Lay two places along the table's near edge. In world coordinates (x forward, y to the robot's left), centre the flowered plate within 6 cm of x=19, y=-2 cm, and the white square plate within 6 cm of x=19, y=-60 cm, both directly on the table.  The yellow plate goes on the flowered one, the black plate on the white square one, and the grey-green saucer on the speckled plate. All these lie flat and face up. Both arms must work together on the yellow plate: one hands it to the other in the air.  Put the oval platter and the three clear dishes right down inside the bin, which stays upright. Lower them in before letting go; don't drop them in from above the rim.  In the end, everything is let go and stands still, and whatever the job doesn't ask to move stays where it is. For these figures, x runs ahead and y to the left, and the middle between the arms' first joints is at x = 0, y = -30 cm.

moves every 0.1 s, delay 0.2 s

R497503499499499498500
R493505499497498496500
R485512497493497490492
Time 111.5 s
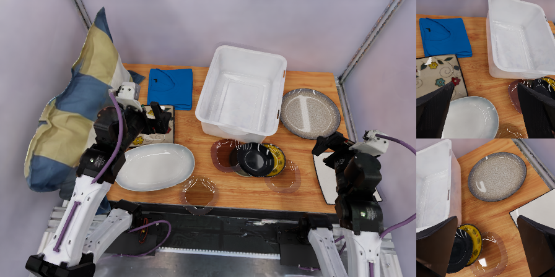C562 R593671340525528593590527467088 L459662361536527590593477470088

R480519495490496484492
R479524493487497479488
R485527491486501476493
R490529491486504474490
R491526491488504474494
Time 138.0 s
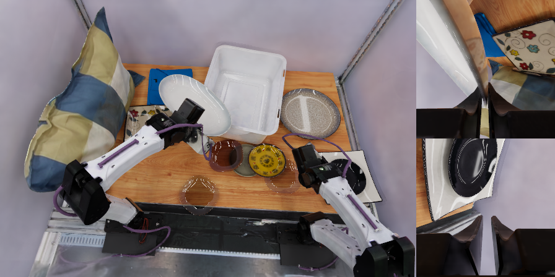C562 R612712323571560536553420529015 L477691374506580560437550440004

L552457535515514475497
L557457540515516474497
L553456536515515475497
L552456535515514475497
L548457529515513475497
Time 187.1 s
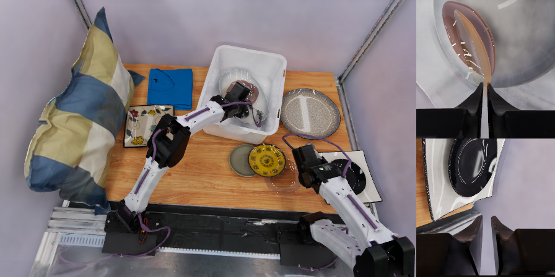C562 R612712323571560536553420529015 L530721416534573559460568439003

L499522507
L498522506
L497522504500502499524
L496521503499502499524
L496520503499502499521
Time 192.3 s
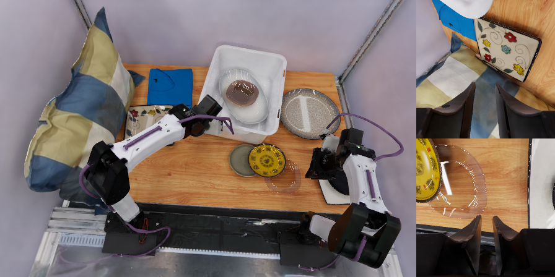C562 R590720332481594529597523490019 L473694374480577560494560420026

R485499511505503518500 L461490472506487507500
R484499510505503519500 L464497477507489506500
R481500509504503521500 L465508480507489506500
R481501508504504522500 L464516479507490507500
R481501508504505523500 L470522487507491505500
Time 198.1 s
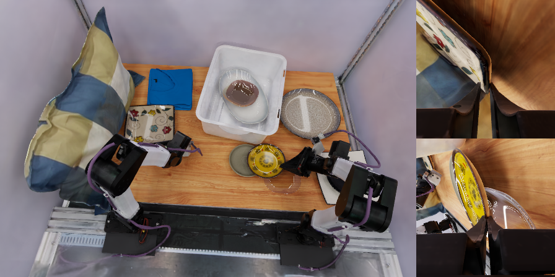C562 R571727345432557547556581482004 L440735368456566561502569427010

R504496498499501496497 L508502508500502496491
R505487494499501496497 L508502507500502496491
R506478491499501496497 L508502506500502496491
R505479492499500497497 L507502504500502496491
R505478490 L507502504500502496491
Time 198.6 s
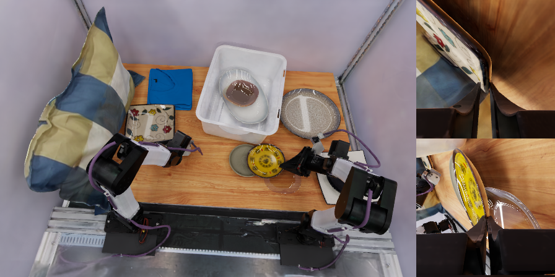C562 R571727345434558547557580482003 L440735369456566561502569428010

R504477489 L507502504500502496491
R503475489 L506502503499502497491
R502474491502500503497 L506502502499502497491
R501475492502499503497 L505502501499502497491
R501478493501500504497 L504502500
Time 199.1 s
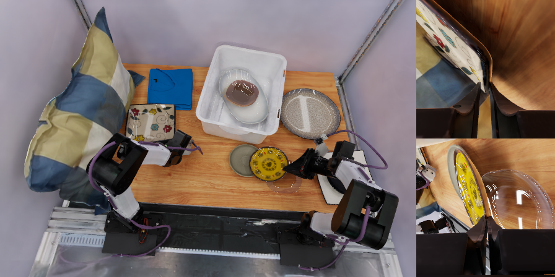C562 R572723340437562546561577480003 L441735370457566561502569427010

R500478493501499504497 L503502500
R500478494502499504497 L504502500
R500478494503499504497 L504502500
R499479496503499504497 L504502500
R498480498503500504497 L504502500
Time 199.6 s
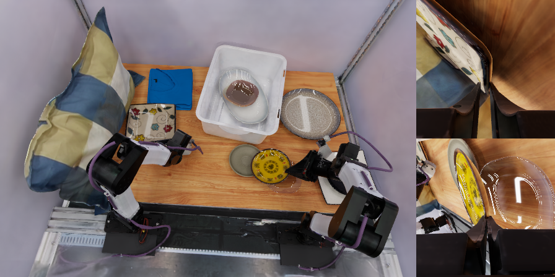C562 R573721337437563545562576479003 L441735370457566561502569427010

R497481500503499505497 L504502500
R498482502503500505497 L504502500
R498483503503500505497 L504502500
R498483503503500505497 L504502500
R498484503503500505497 L504502500
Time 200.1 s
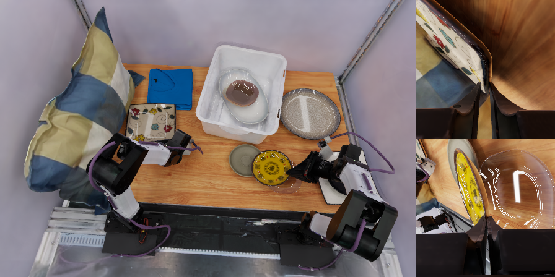C562 R573720335437564545562576480003 L441735370457566561502569427010

R497487502503499504497 L504502500
R496492500501499503497 L504502500
R497497499 L504502500
L504502500
L504502500
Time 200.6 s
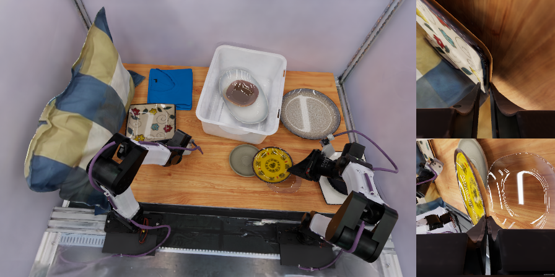C562 R573716336435560546559578481003 L441735370457566561502569427010

L504502500
L504502500
L504501498
L504500496
L506497489
L508494481500503498491
L515494469499507498491
L520494457499511499491
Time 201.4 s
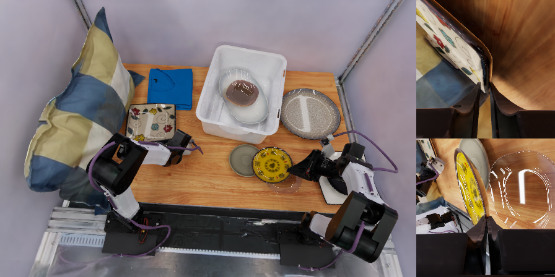C562 R573715336435560546559579481003 L442735370458567562503569427010

L513494460500508502491
R496497499 L501495456500502504491
R491493496500499501497 L490496453500496506491
R490492495 L483495453501493507491
R481486490500498502497 L479494450501491507491
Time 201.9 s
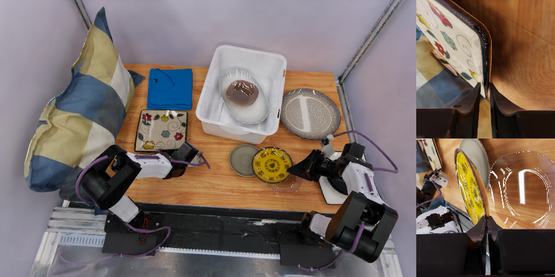C562 R573715336435560546559579482003 L453734360474570566497568426010

R472481484498497504497 L474494449502488508491
R466478480496496505497 L471494448502487508491
R463478479495496506497 L469494447503486509491
R462480480492496506497 L467494447503485509491
R461481481492496506497 L466493447503485509491
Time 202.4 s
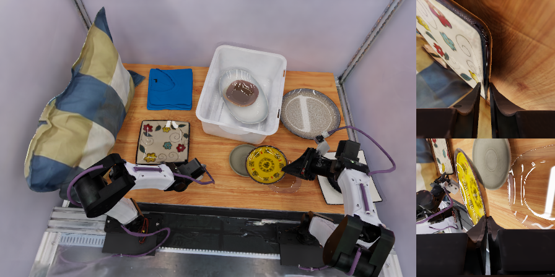C562 R565707333432557545561579491003 L456735346474572564499566425010

R473488487492499505497 L467493460503487508491
R474490497493499504497 L468493462503487508491
R471492505495498503497 L470493462503487508491
R463491510497495503497 L472492457503487508491
R458490517499493503497 L475494460503488506492
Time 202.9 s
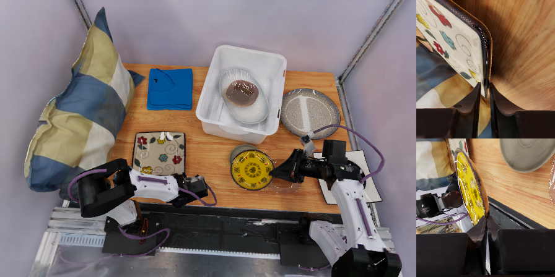C562 R551700327423554535555583493003 L453734332467571563503567426009

R459490527501493503497 L476496466502489505492
R459491534502493503497 L477497471502490505492
R471493529504497503497 L478497479501491504492
R472493528505497503497 L480498483501492503492
R473493526506496503497 L482499486500492502492
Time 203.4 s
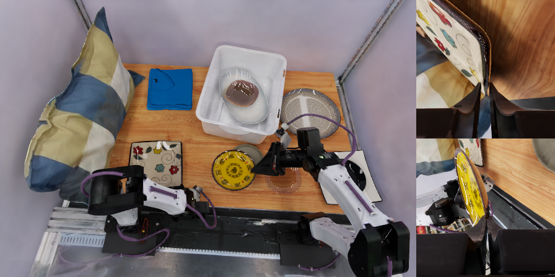C562 R535698329416552517552585497003 L452734321463568563503569428009

R470493526505494503497 L484499487501493502492
R471494523504494503497 L484499488501493502492
R477494519504496504497 L485499489501493502492
R484493513504498504497 L486500491500493501492
R486493511504498504497 L486499492500493501514
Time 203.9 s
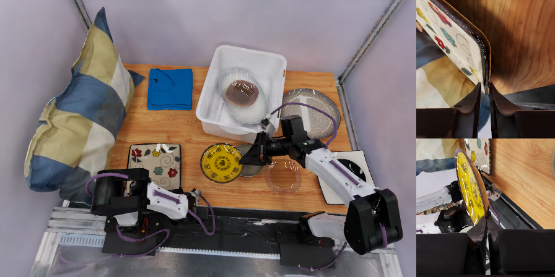C562 R525698336414550510551586502003 L450734319461567563503569428009

R487494510503497503497 L487499493500494501514
R486494510503497503497 L487499493500494501513
R486495510503497503497 L488496498503496502500
R487495508503497503497 L488495499503497502500
R487495508503497503497 L488495499503497502500
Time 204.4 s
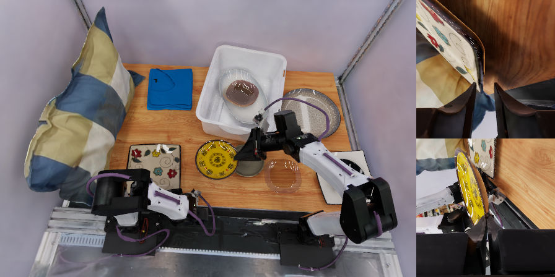C562 R521697339413549508549587504003 L450735317459569560506567426023

R488495509503497503497 L488495499503498503500
R491496507503498503497 L489495500503498503500
R493496505503499503497 L489495500502499503500
R495496504503499503497 L490495501502500503500
R495496504503499502497 L492496502502501503500
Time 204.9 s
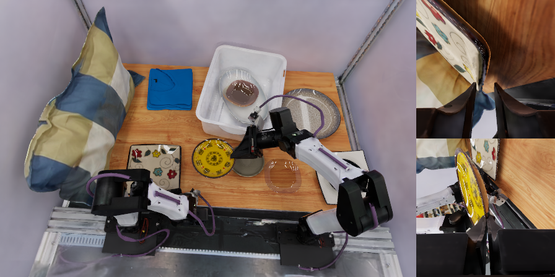C562 R519697340412548505548588505003 L449735316458569559509568427023

R495497504502500502497 L495496503502501502500
R495497504 L499497503
R496498504 L501497503
R497498503 L501497504
R499499502 L502497504
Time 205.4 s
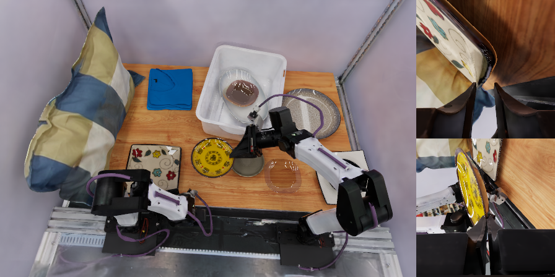C562 R518696341412546505547588507003 L446735315456568558508568427023

L502497504
L502497503
L502497503
L502498503
L502498503
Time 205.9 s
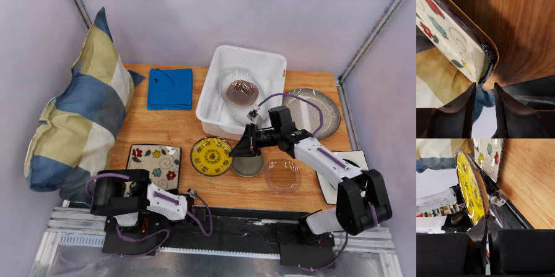C562 R517696341411545506546589508003 L446735315456568558508568427023

L502499502
L502499502
L502500501
L502500500
L502500500
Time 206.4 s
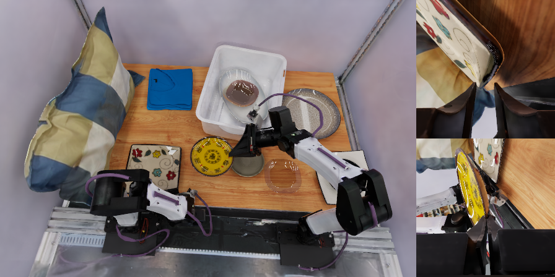C562 R517696341411545506546589508003 L446734316456567560507569428023

hold
hold
hold
hold
hold
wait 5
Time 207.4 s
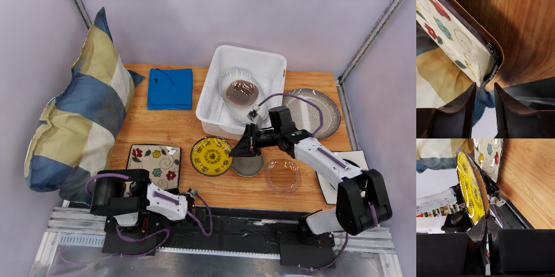C562 R517696341411545506546589508003 L447734316456567560507569428023

hold
L501499498
L502497497
L505492493
L507488488
L508485484
L506483482499497500500
L508469483499496501500
L511456485499495501500
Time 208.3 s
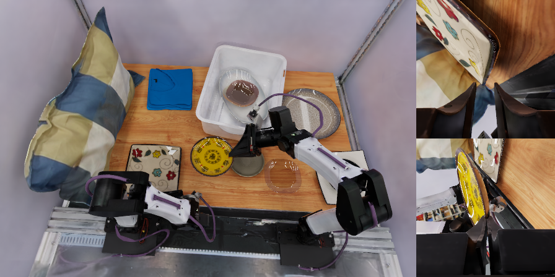C562 R517696341411546506546589508003 L451731314460567562505569428023

L516446489500498501500
L515442493500501502500
L509455500500509503500
L506468506501515503500
L505480512502521502506
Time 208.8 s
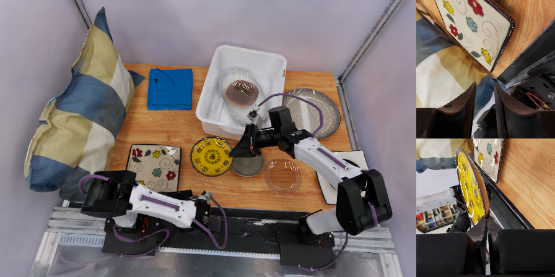C562 R517696341411546506546588508003 L461715310464570562507569428023

L510486515504525501506
L514489516505526500507
L517492516507527499500
L519492516509527499505
L521491515510527498500
